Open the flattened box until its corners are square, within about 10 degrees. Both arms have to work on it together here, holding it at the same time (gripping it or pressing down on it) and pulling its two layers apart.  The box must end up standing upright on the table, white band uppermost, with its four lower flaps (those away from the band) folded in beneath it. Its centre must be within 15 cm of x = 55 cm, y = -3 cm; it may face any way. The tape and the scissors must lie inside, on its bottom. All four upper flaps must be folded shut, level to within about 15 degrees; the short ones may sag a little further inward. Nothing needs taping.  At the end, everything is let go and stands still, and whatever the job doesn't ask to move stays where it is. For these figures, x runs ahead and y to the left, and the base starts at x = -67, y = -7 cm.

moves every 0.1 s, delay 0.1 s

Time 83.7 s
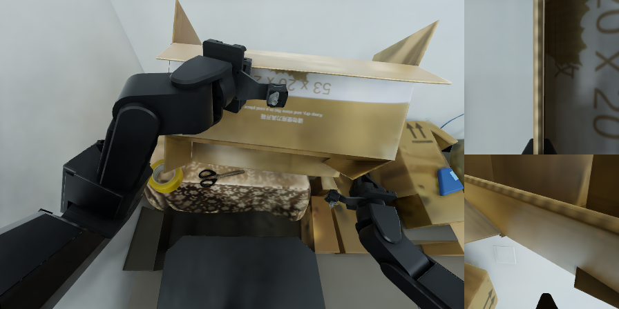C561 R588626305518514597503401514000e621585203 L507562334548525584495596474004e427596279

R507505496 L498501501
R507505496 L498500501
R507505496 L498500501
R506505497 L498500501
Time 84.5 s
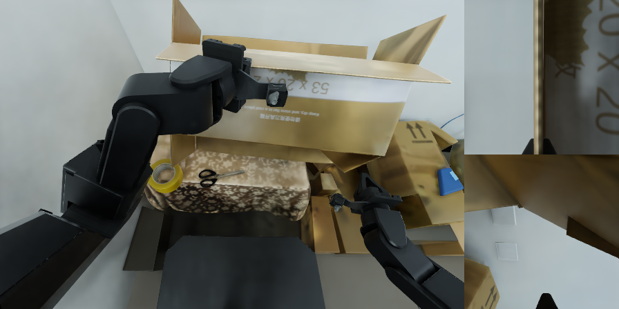C561 R591628303518514597503401514000e621583202 L507562334548525584495597474004e427596279

hold
hold
hold
hold
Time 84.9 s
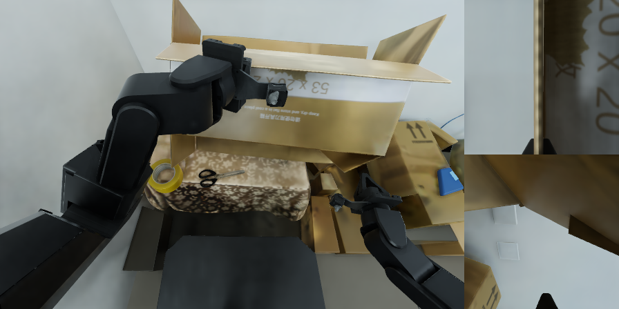C561 R591628303518515597504401514000e621584202 L507562334548525584495597474004e427596279

R485500505
R471501509
R462499511
R461493516501498504500
R468488519
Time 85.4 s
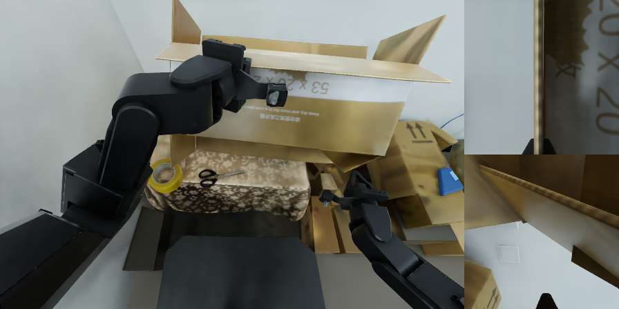C561 R584629307519516597502401516000e618588204 L507562334548525584495597474004e427596279

R473483519503499502500
R480482517502499502500
R486483516
R491476519502498502500
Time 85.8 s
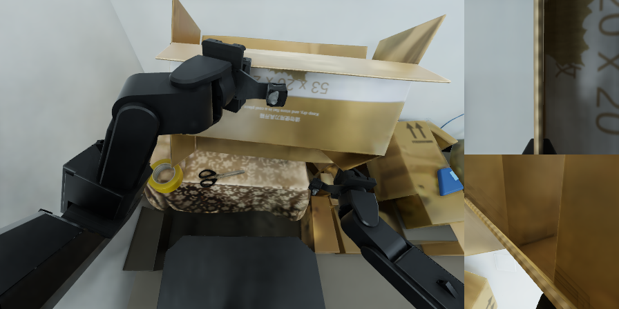C561 R579625314519517597502401517000e616592209 L507561334548525584495597474004e427596279

R493473521503498502500
R496482513
R497488506
R497494501
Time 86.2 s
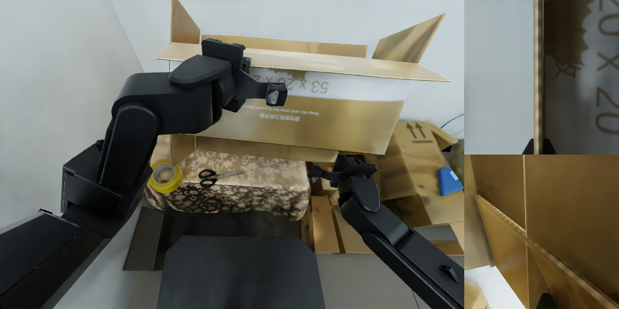C561 R577619319518517597504401516000e616592214 L507561334548525584495597474004e427596279

R497494501
R498495501
R498495501
R498496501
R499497501
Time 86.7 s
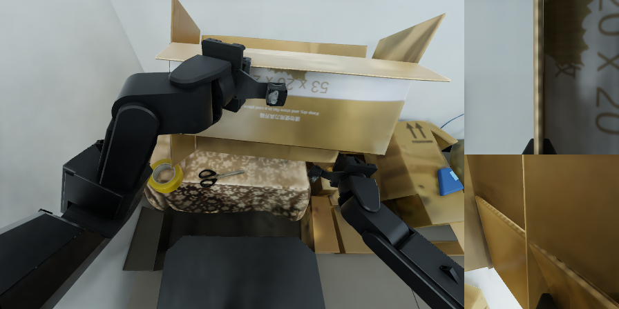C561 R577619319517516597504401516000e616592214 L507561334548525584495597474004e427596279

R499498501
hold
hold
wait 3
R495506487 L501505504
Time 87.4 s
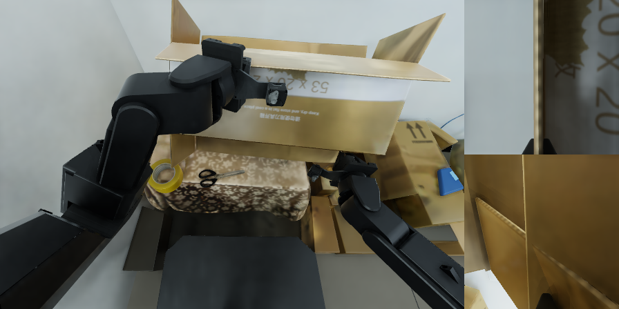C561 R577618319517516597504401515000e616592213 L507561334548525584495597474004e427596279

R490511474 L501510508499501499497
R485520463 L500516511
R487522470496500501500 L495517512498498502497
R484520473497500501500 L494518514498498502497
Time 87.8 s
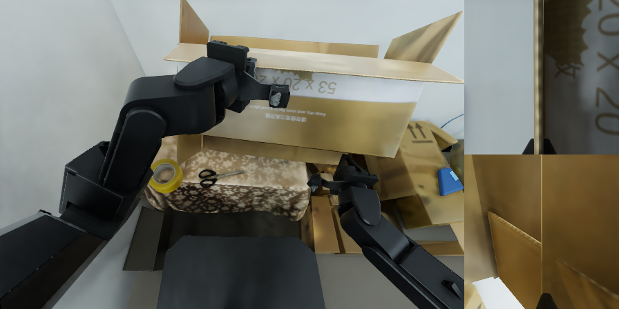C561 R575620311518514597503401514000e615591208 L509564336551524583496597474004e426596278

R483518469 L497516514499500500497
R481526461496499502500 L497519515
R485524470495499502500 L494516512
R478513486496500501500 L490516518498498500497
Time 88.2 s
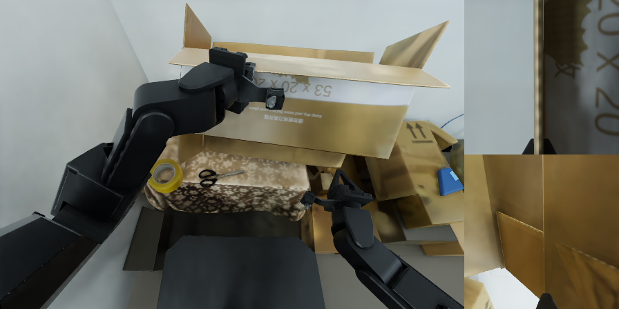C561 R570623302517512598503401512000e613592203 L510567339553523582497597475004e424595277

R467502495 L487517524
R455496497498500503500 L481522529498497500497
R468495498499499503500 L483519523498496501497
R470493501 L482516516498496502497
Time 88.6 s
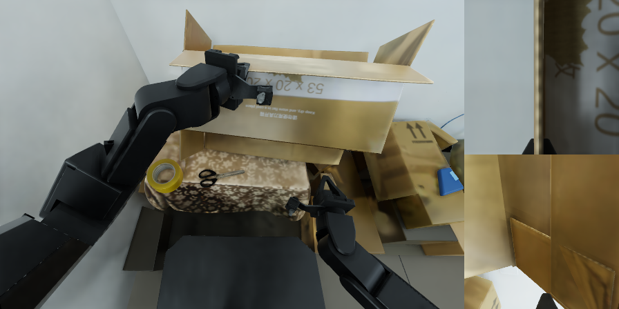C561 R560623300518515597503401515000e607597202 L507572345554522581499597474004e420594276

R467494503 L481512514
R462492504 L478513515
R461490506500500503500 L472514514499496501497
R463491507 L470514512499497501497
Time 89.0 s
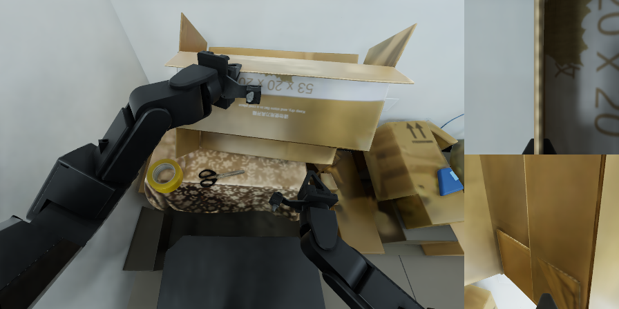C561 R550620303518515597502401515000e600602205 L503575349554522581500597474004e416593274

R466491507501499503500 L473512509499497502497
R467493509500499503500 L474511510499497502497
R467497513 L474512509
R468495513 L476513508499497501497
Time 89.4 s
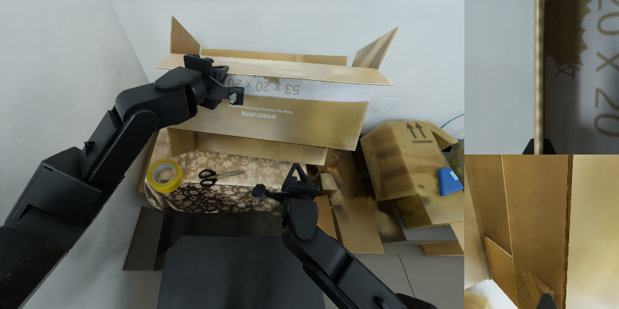C561 R539616307519515597503401515000e591608211 L496577350555522581500597474004e410591271

R468497513 L474515509498496502497
R467502513 L475516509498497501497
R468500513 L477514508498497501497
R468500516 L480515507498497502497
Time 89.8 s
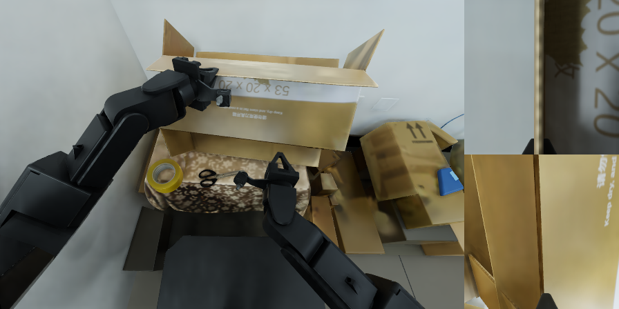C561 R529613314518514597504401514000e581612218 L489579352555521581500597474004e405590268

R469505518 L484513507499497502497
R463505522 L485513506499497502497
R473505514 L487510506499498502497
R478507516 L487510505499498502497
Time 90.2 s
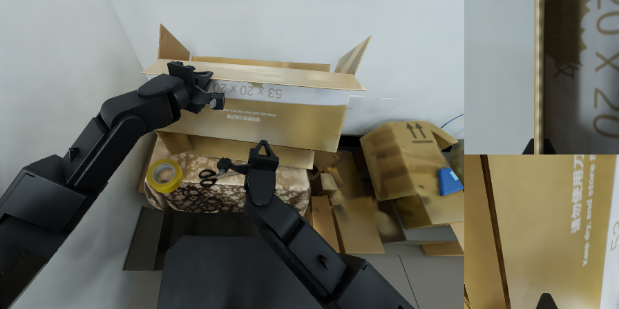C561 R518611324518514597505401513000e571615229 L486583352554523581499597474004e403590266

R479508523 L488510506499497502497
R477506528 L488511506499497502497
R487509529 L490510505499498502497
R498520530495500500500 L491510504499498502497
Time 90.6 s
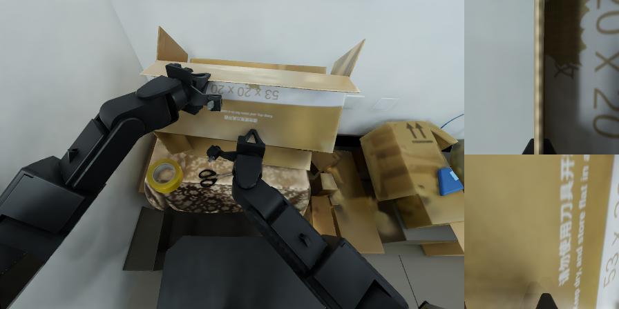C561 R512612333517513598504401512000e565615237 L484584353553523582498597474004e402589265

R504521524494501499500 L493508504
R504522523494502500500 L495509502
R500529521492500502500 L494512502
R499525514493500501500e498497514 L494511502
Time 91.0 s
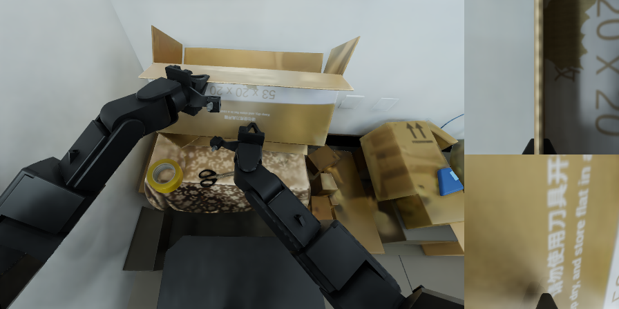C561 R514618342517519597505402518000e565614243 L484586353552523582498597474004e402590265

R501525515494501500500e499497516 L495514503
R500530518494500500500 L494519504
R501529514494500498500 L494519503
R502531513494501499500 L495521502
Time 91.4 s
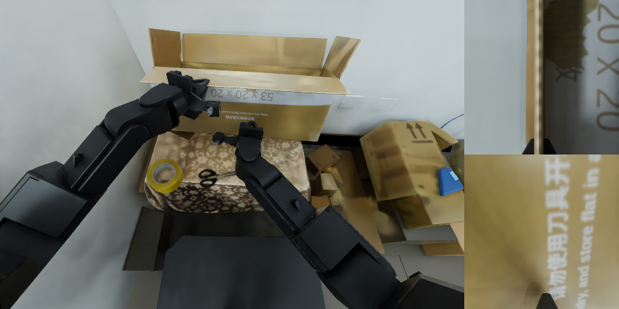C561 R515626349516525596506403524000e564613249 L484589353552523582498597474004e402590263

R501533517495501501500 L496523502
R501528514495501500500 L495520503
R501526507494501500500e498497511 L496521502
R500526503493501501500e498497510 L496522503
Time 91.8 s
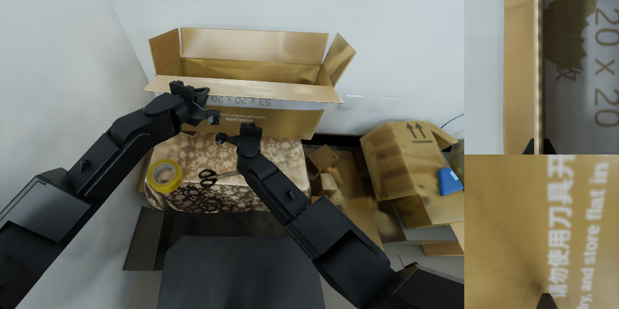C561 R516634354516529594507404528000e563612253 L483596353552523582497597474004e402592261

R498521488491499499514 L495523495
R497516469490499500510 L496521488
R496508458491498502508 L497519483
R495509466493498502500 L498511487
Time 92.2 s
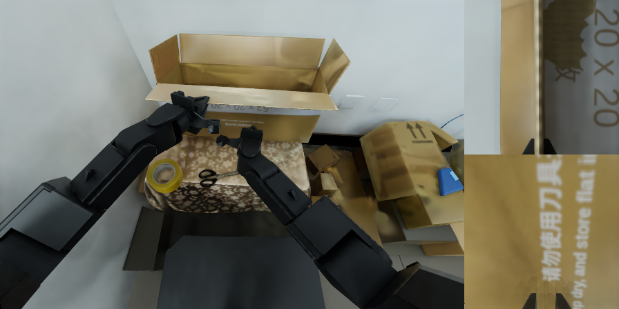C561 R517640348516541590508409540011e565612251 L482602350551523583498597474004e402593257

R497504468493497502524 L498511488
R499505464489496501524 L497511489
R502501458489497502513 L497513487
R502504468491498502500 L497511490
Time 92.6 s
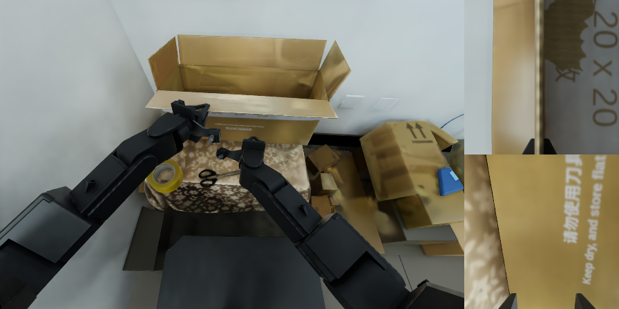C561 R517640337513550585508414550033e568614244 L482604346551523583499597474004e401594254

R503502471491498502522e511501484 L497511490
R508503467487497502522 L497512489
R510500469489497502511 L497513489
R510503468488498502521 L497512490
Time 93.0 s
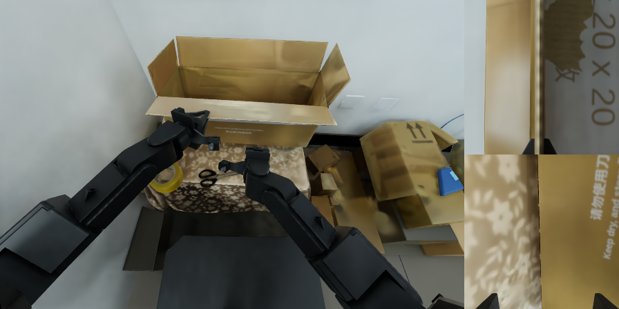C561 R518641325508563577507423563054e572614237 L482607343551523583499597474004e401595251

R507503471488498501521 L497511492
R508501477490498501511 L497511492
R506502482492499502500 L497509494
R507503485493500501521 L497509495
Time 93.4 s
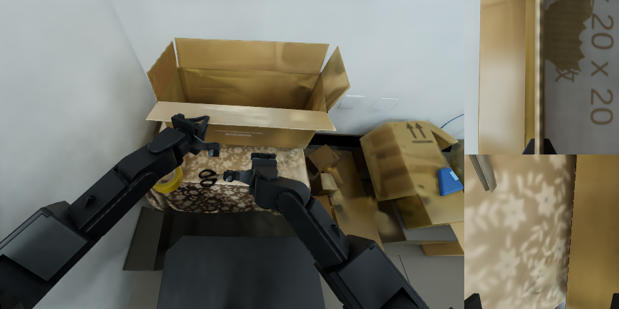C561 R520641316504574567506433574074e575614232 L482609340551523583499597474004e400595248

R505505484493499500521 L497508495
R505505485494499500511 L497508495
R504505486493499501500 L497508496
R505505488494499500500 L497507497
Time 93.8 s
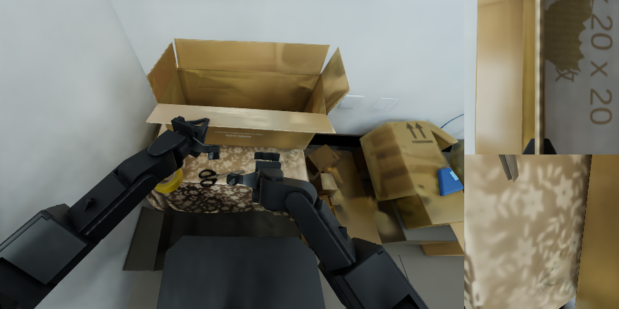C561 R522641311502579561505439579094e575614230 L482610339551523583499597474004e400596247

R504504490495500500500 L497507497
R503505488494499500500 L497507497
R502505488495499501500 L497508496
R500504491497500501500 L497507497
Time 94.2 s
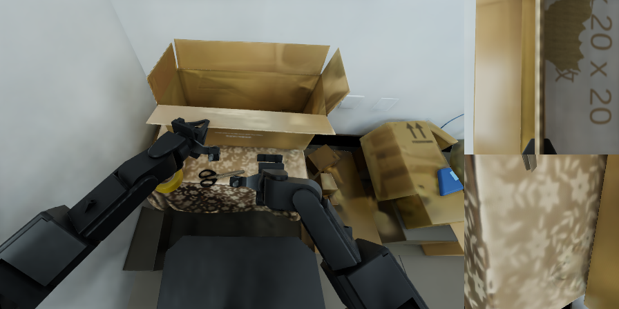C561 R524641309501583556504444583094e575614229 L482611338551523583499597474004e400596247

R500505493 L497506498
R499506494 L497505499
R499505494 L497505499
R499506494 L497505499
R499506494 L497505500
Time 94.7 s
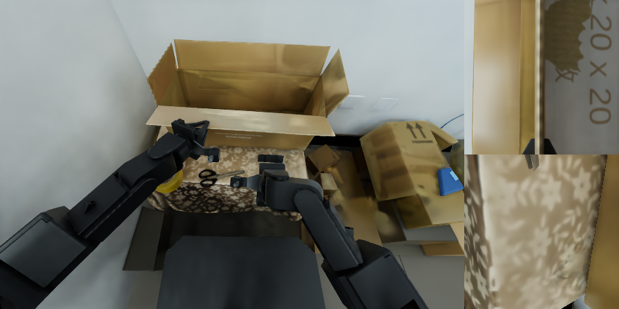C561 R524641308501583556504444583094e575614229 L482611338551523583498597474004e400596246

R499505495 L497504500
R499502497 L498503501
R499501499 L498502501
L498502501
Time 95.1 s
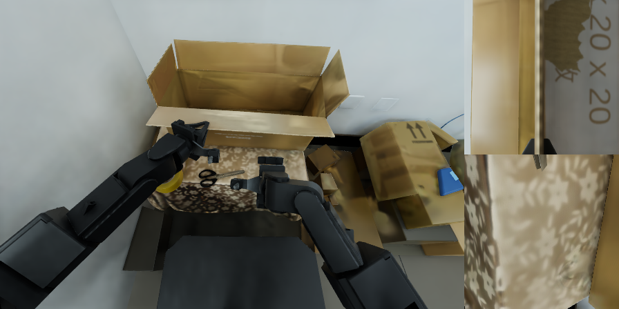C561 R524642307501584555504445584094e575614228 L482612338551523583498597474004e399596246

L498502501
L498502501
L498502501
L499502501
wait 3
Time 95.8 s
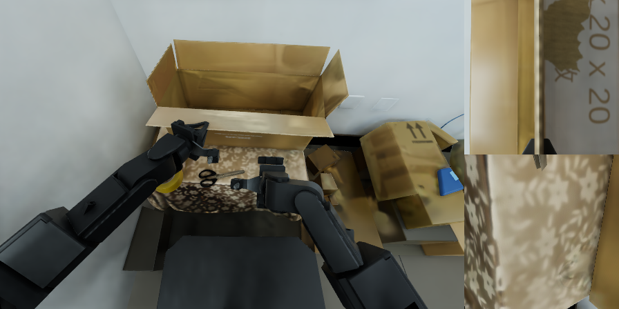C561 R524642307501584555504445584094e575614228 L481612338551524583498596474004e399596246

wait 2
L503499500
L506499499
L509499499
L511498499
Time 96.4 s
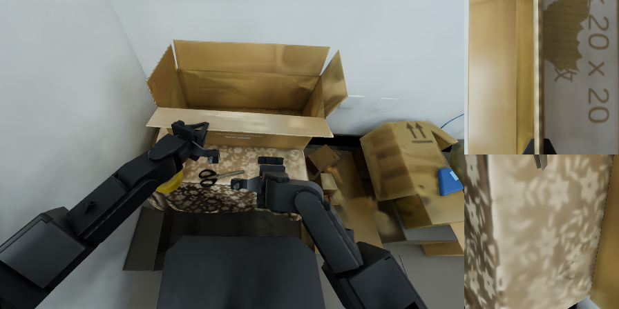C561 R524642307501584554504446584094e575614228 L481613338551524583497596473004e399596246

L511498499
L511498499
L511498498
L510499498
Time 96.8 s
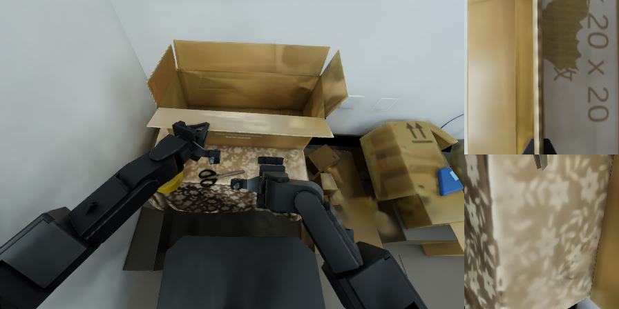C561 R524642307501584554504446584094e575614228 L481613338550524583497596474004e400596246

L510499498
L510499498
L510499498
L508499498
L506498498
L505499498
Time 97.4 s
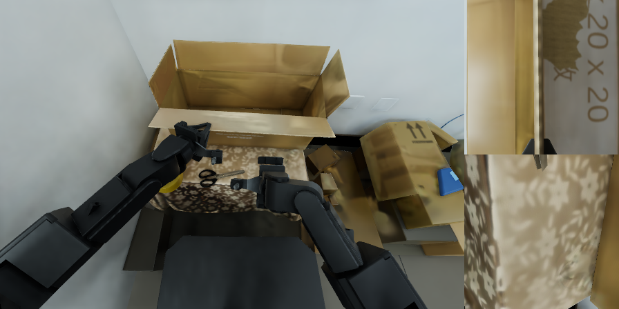C561 R524642307501584554504446584094e575614228 L483613337550524583497596473004e401597246

L504499499
L502499499
hold
hold
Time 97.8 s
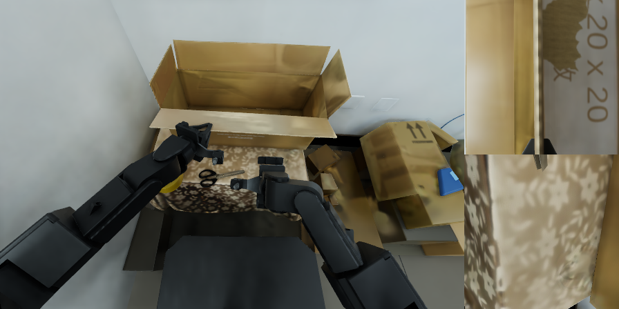C561 R524642307501584554504446584094e575614228 L483613337550525583497596473004e401597246

L501499500500500500517
L501499500500500500517
L500497500501500500514
L497496502
L497496502
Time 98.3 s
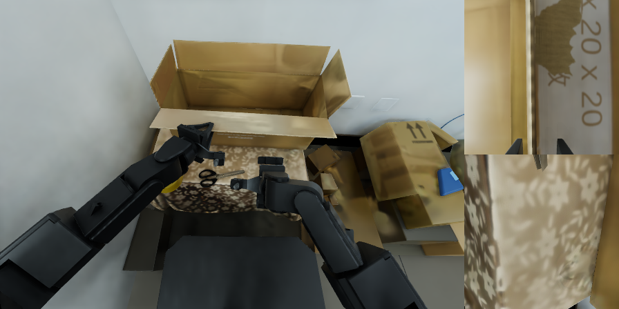C561 R524642307501584554504446584094e575614228 L485614336551525582497596472020e401597247

L497498502
L498499501
L498499501500500500520
L498499501500500500520
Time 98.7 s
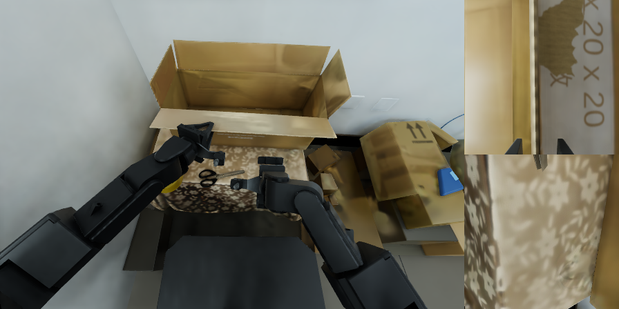C561 R524642307501584554504446584094e575614228 L485614336551525582497596473029e401597247

L498499501500500500512
L499499501
hold
hold
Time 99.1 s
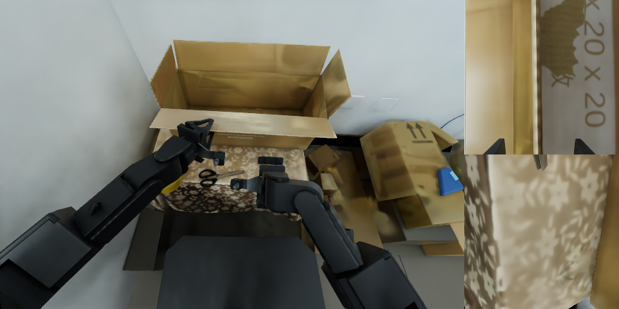C561 R524642307501584554504446584094e575614228 L485613337551525582497596473040e401597246

hold
L499496486500500500505
L498492471500500500505
L497492460
L495501467
L490508478495494503500
